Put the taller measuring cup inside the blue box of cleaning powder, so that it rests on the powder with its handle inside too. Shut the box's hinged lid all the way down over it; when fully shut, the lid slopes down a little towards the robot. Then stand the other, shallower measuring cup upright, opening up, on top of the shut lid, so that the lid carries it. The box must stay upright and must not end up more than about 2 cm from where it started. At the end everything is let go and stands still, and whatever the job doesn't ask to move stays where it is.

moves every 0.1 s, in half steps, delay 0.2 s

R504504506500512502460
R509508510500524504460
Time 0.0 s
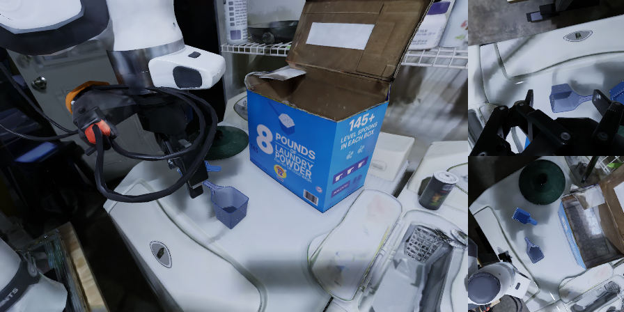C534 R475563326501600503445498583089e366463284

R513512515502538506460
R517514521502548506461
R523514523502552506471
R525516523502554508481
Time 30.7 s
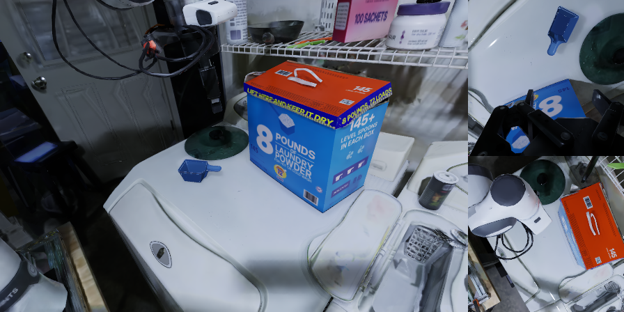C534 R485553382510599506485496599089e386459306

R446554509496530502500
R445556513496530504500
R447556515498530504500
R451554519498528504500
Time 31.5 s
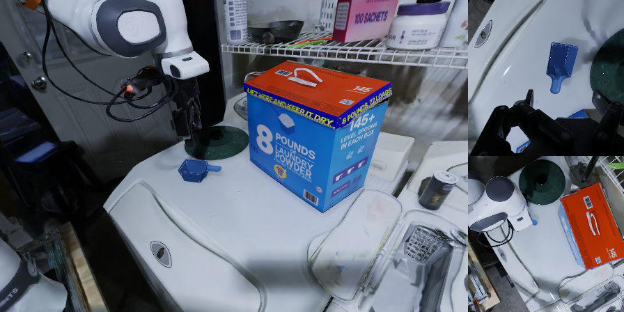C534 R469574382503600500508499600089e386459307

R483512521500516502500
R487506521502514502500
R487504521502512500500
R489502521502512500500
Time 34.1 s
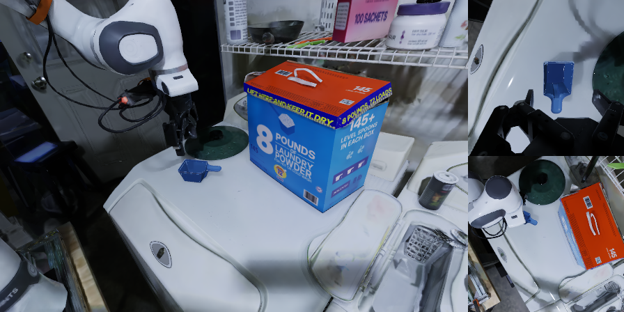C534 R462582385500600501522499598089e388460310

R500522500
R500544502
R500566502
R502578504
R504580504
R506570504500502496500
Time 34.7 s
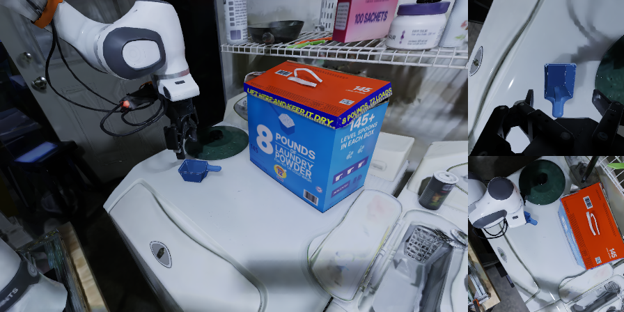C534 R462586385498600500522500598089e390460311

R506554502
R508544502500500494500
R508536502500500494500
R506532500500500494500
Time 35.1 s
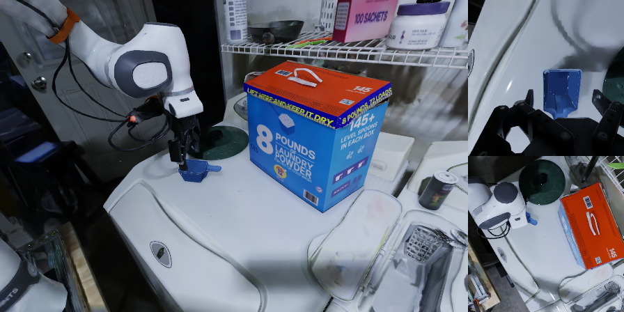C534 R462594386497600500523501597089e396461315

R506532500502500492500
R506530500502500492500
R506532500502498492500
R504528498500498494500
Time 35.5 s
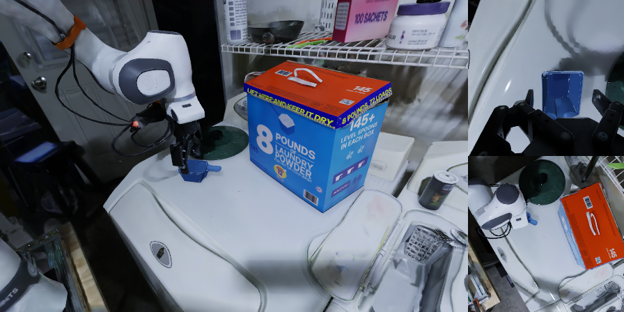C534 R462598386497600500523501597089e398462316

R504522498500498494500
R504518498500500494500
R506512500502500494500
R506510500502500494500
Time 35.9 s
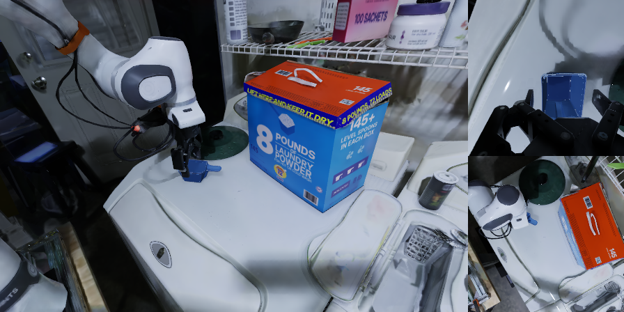C534 R462600386497600500523501597089e400462317

R506510500502498494500
R506510500502498494500
R504510498
R502508496
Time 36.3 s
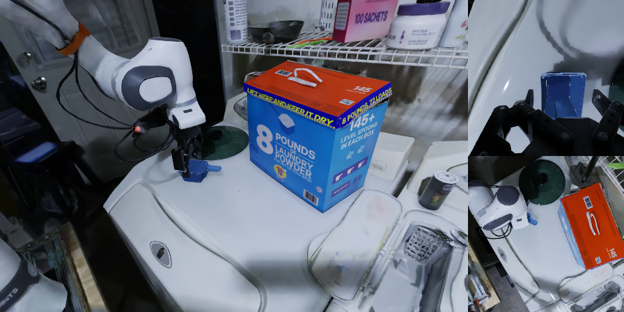C534 R462601386498600500523500597089e400462317

R500504498
hold
hold
hold
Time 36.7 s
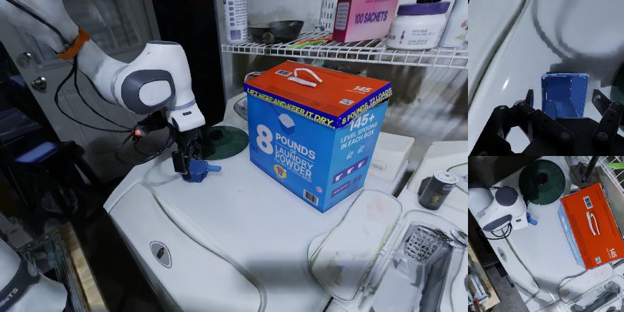C534 R462602386499600500523500597089e401463318

hold
R500498500500500500460
R500498500500500500460
R500498500500500500460
R500498500500500500460
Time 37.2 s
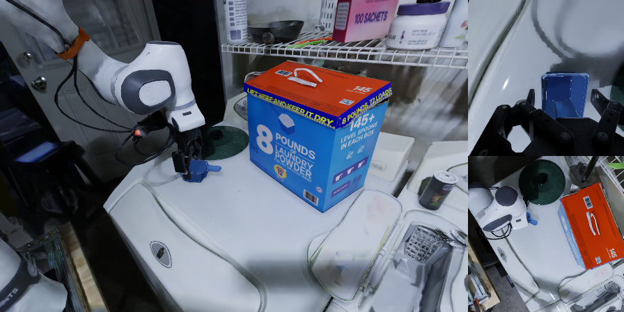C534 R462602386499600500523500597080e401463318

R500498500500500500460
R500498500498500500460
R500498500498500500460
R500498500500500500460
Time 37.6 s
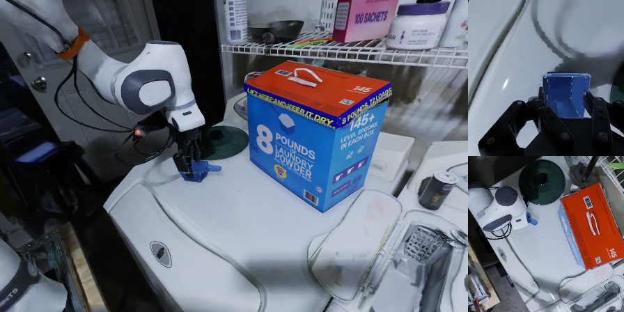C534 R463602386500600501523500597059e401463318

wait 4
R500476500
R500456500
R502416498
R502384496
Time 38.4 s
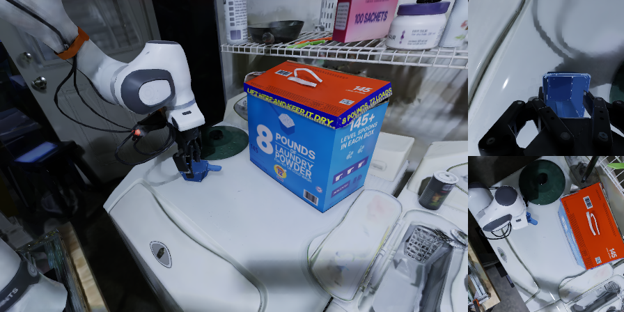C534 R463601386500600500523500597059e400462317

R521364487
R541358476
R564366464
R578378460
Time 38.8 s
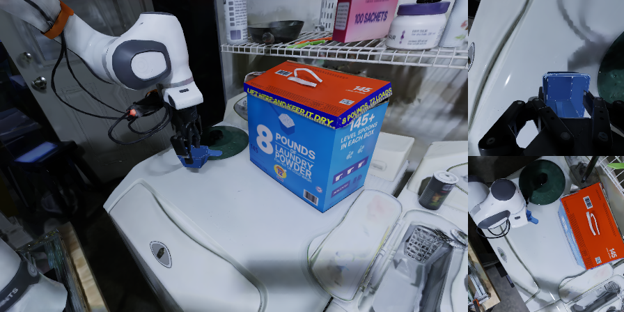C534 R465586385502600499524500597059e393460312

R586386459502498506490
R588392463502496508490
R588392465502496508490
R590392467500494508490
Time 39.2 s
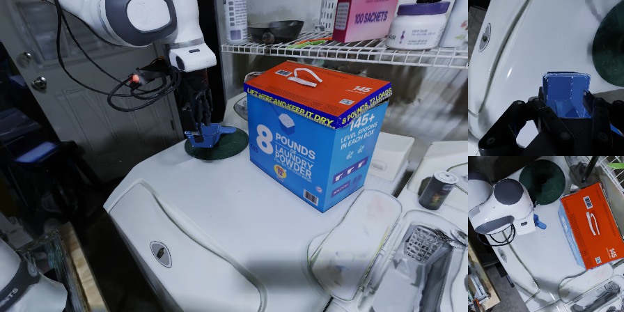C534 R478567379503600499525500597059e388460308

R592394469500494506490
R597396471500494506490
R601400471500494506490
R604402468498494506490
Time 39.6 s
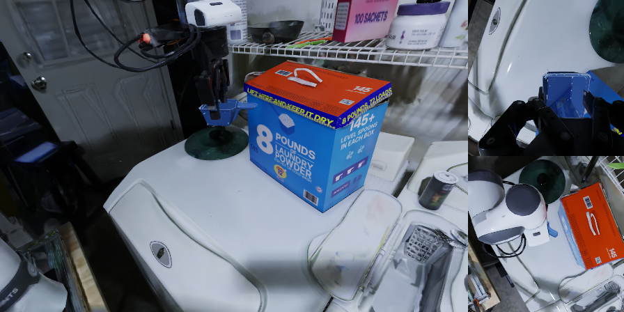C534 R492547372503600501525499597059e390460307

R602408468498494506490
R601412473498494506490
R573444484498494506490
R550474495498492506490
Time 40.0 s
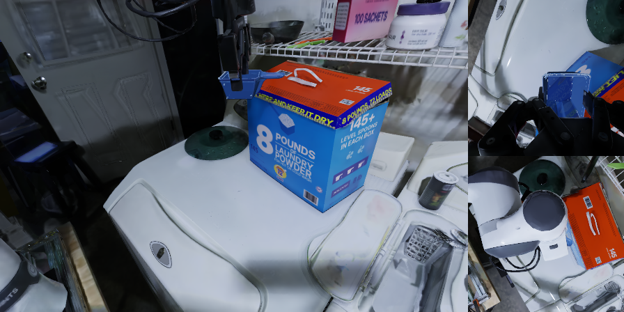C534 R503533366503600501526498597059e395460308

R526498505496492506490
R514508507496492506490
R510510505498494506490
R508508506498494504490
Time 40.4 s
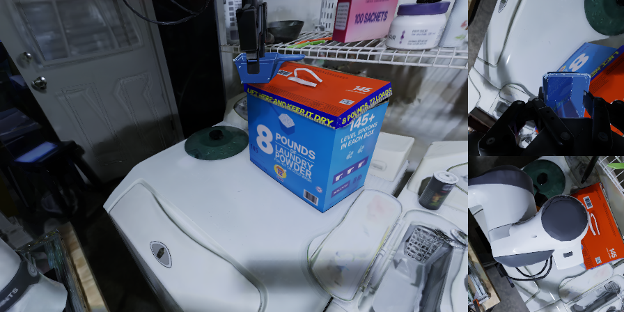C534 R510527364502600501526499597059e401461310

R506506506498494504490
R504504504
hold
hold
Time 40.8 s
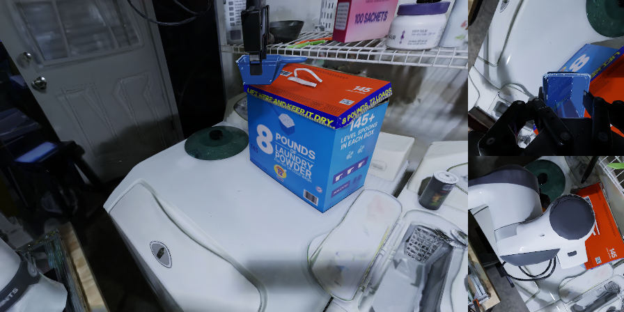C534 R511528365500600500524500597059e403462311

hold
hold
hold
hold
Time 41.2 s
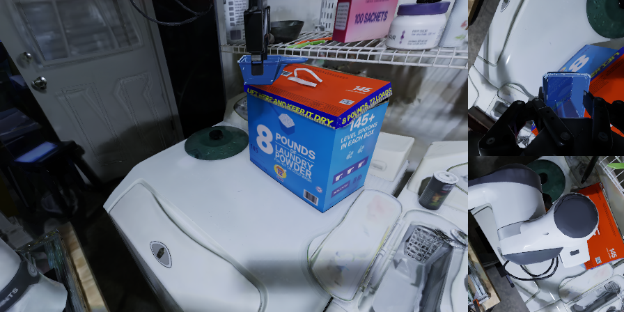C534 R511528365499600500523500597059e404462311

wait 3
R516500499502500498490
R536500498504500496490
R564500499506500494490
R590502501508500492490
R592504505510500491490
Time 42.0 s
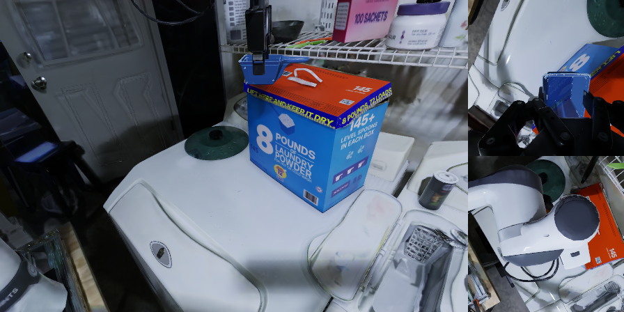C534 R513527364500600500523500597059e405463311

R603508508510500491490
R609506510512500491490
R609504510514500491490
R615504512516502491490
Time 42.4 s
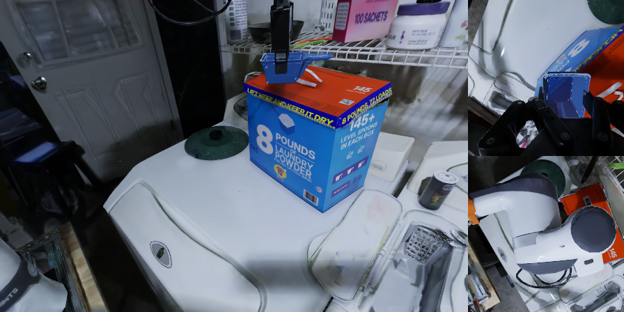C534 R523527363503600502522498597059e411465313

R611504512516502491490
R605504512516500491490
R579504514514500495490
R565514515512500495490
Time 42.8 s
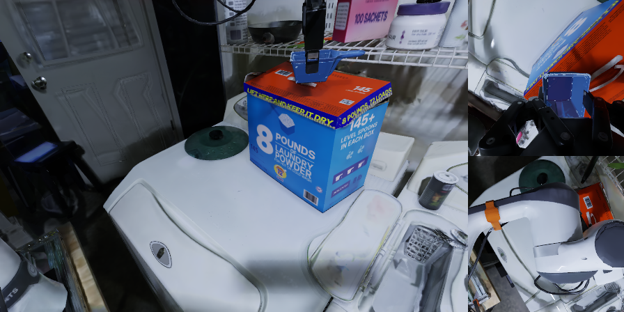C534 R537528362507600505523494597059e419469315

R553520515512500495490
R549524513512500495490
R543524512512500497490
R535522510510502497490
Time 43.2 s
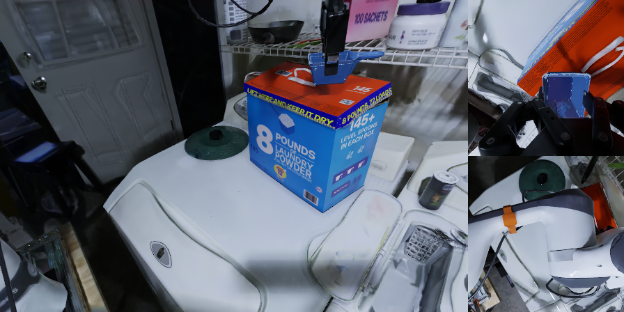C534 R544530363509599506522492597059e425472317

R527522511510502497490
R523520511510502497490
R519522509510502497490
R517522509510502497490
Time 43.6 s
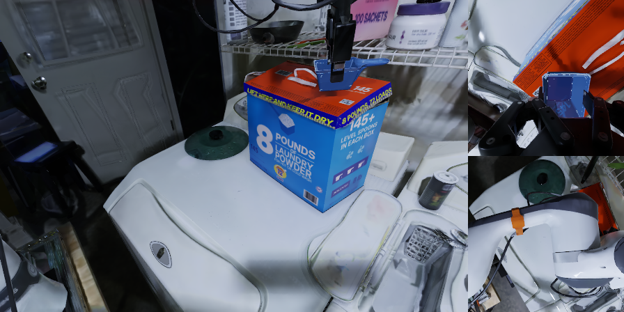C534 R547533363510599507522491597059e427473317

R514522507508502498490
R512520505508502500490
R510514505508500500490
R508510506508500498490
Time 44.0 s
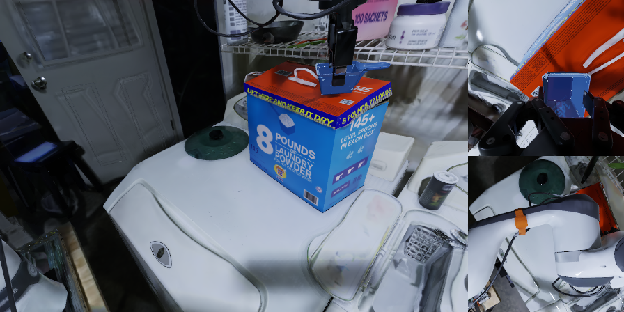C534 R548535363510599507522491597059e428474318

R508508506510502497490
R508508506510502497490
R508508506508502498490
R504508502506502500490
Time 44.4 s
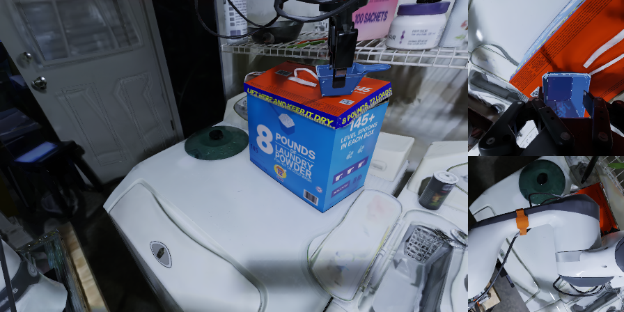C534 R548535363510599508522490597059e428474318

R502504502
hold
hold
hold
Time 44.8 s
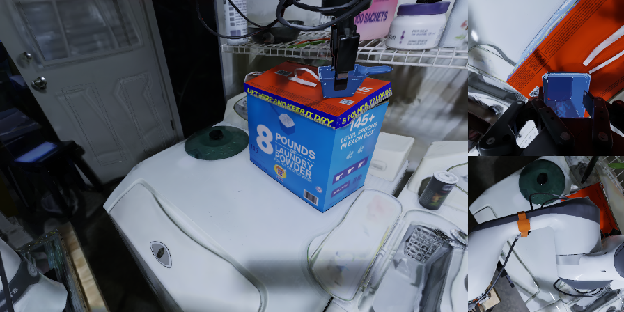C534 R549536364510599510523488597059e428474317

R498500502
hold
hold
hold
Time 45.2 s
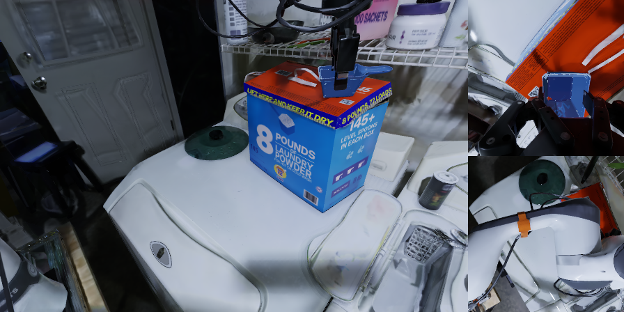C534 R550536364510599511523487597059e428474317

hold
R498500500500500500531
R498500500500500500531
R498500500500500500531
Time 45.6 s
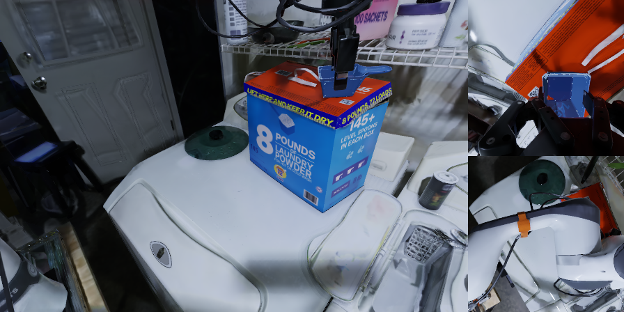C534 R549536364510599511523487597059e428474317

R500500498500500500522
R500498498500500500513
hold
hold
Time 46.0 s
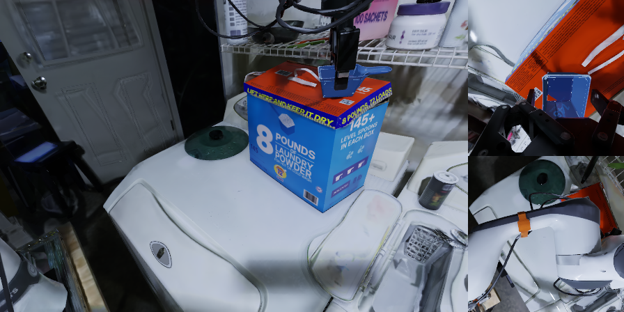C534 R549537364510599511523487597087e428474317

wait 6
R498478498
R494454494
R479416483
R464388472
R442378457
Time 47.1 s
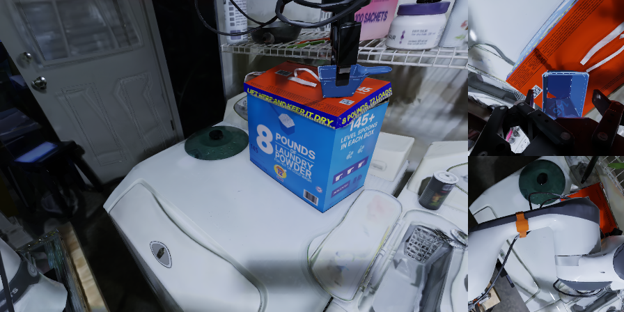C534 R549534364511599511522487597089e427473317

R425380446
R425404446
R431428452
R452466467
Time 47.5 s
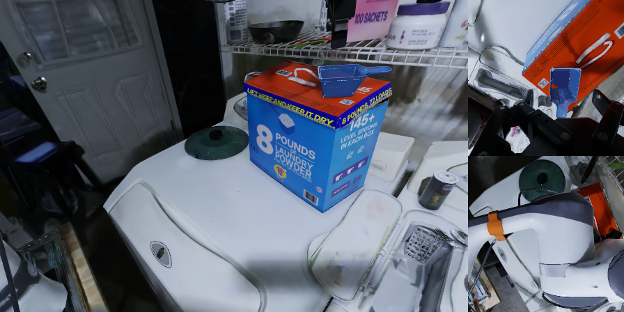C534 R542516358512599511522486597089e421469314

R471492480
R483508489
R492512492
R494510492
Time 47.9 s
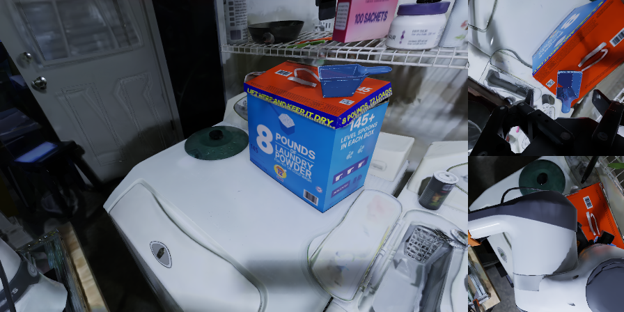C534 R536508354512599512522486597089e415466311

R496506492
R496504494
R498502498
R498500502
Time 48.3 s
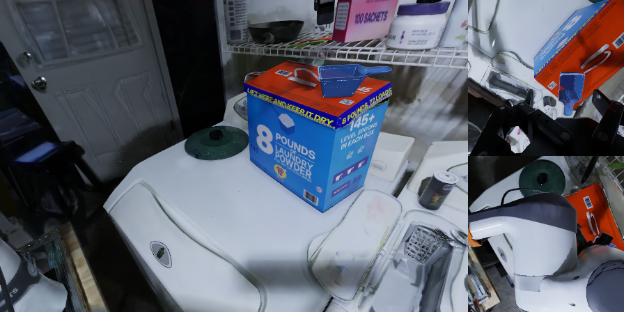C534 R535509353511599511522487597089e415466311

R498498504
R500498504
hold
hold
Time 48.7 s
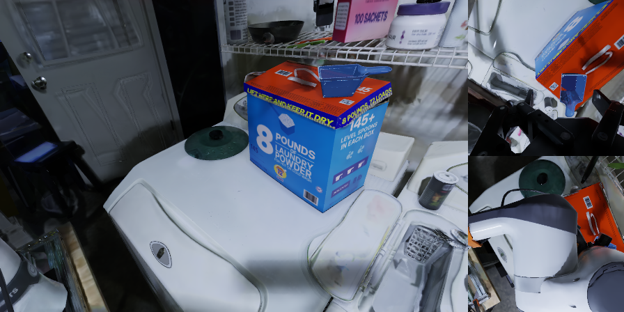C534 R535509353510599511523487597089e415466311

hold
hold
hold
hold
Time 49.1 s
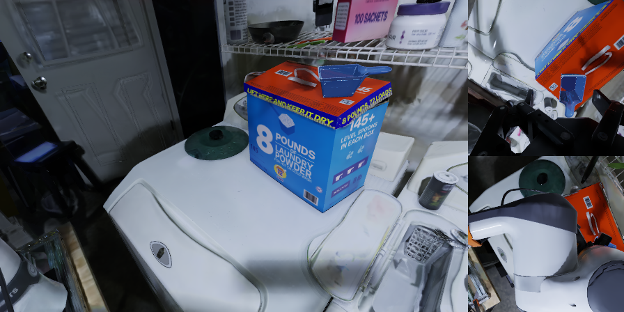C534 R534509353510599511522487597089e415466311

hold
hold
hold
hold
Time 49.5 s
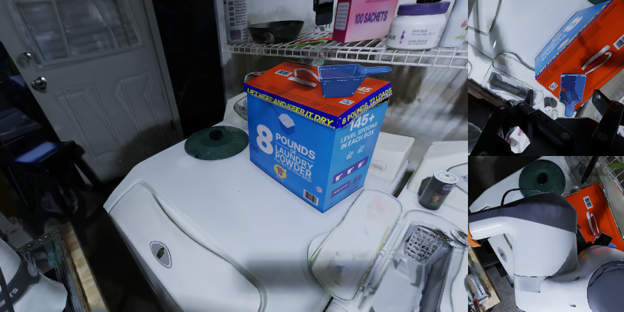C534 R535509353510599511522487597089e415466311

hold
hold
hold
hold
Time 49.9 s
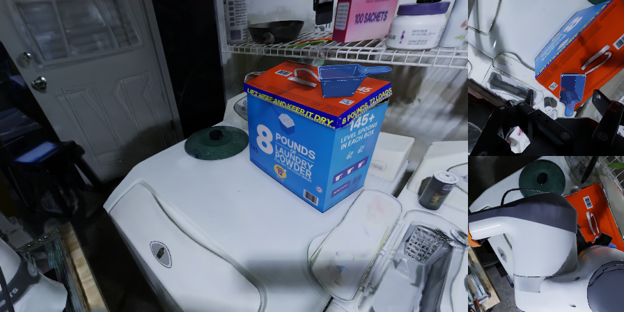C534 R535509353510599511522487597089e415466311

done
